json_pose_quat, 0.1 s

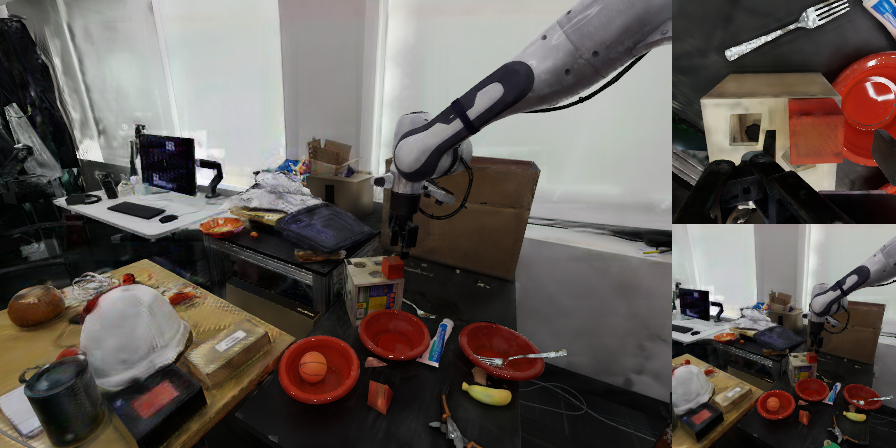R 740 -67 215, 1 -1 -100, -85 53 -1, 72. Camera 325 528 564, 70 -62 -36, -66 -75 1
{"arm": {"position": [0.740, -0.067, 0.215], "rotation": [0.003, -0.482, 0.876, -0.007], "gripper": 0.072}}

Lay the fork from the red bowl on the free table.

{"arm": {"position": [0.677, -0.078, 0.227], "rotation": [-0.010, -0.449, 0.893, 0.002]}}
